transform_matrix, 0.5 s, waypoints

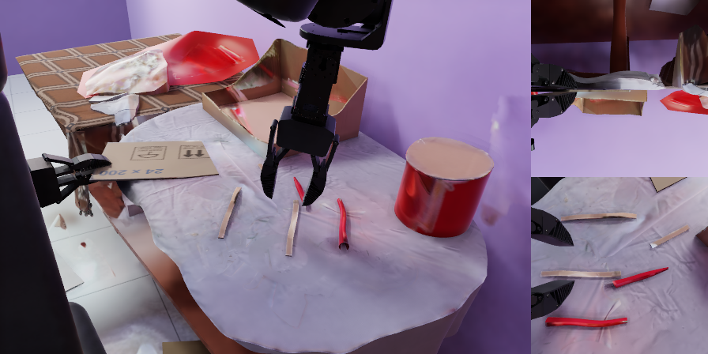R 385 -147 61, -14 13 -98, 73 -66 -19, 48. L 196 226 2, 100 -1 0, 0 0 100, 3. Camera -3 -659 484, 48 71 -52, 83 -56 0
right matrix: 0.671 0.728 -0.141 0.385 0.742 -0.658 0.128 -0.147 0.000 -0.191 -0.982 0.061; gripper: 0.048
left matrix: 0.006 0.003 1.000 0.196 1.000 0.002 -0.006 0.226 -0.002 1.000 -0.003 0.002; gripper: 0.003

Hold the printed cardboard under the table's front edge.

right matrix: 0.672 0.726 -0.144 0.384 0.740 -0.659 0.133 -0.146 0.002 -0.196 -0.981 0.061; gripper: 0.047
left matrix: 0.257 0.039 0.966 0.181 0.966 0.026 -0.258 0.207 -0.035 0.999 -0.031 0.029; gripper: 0.000
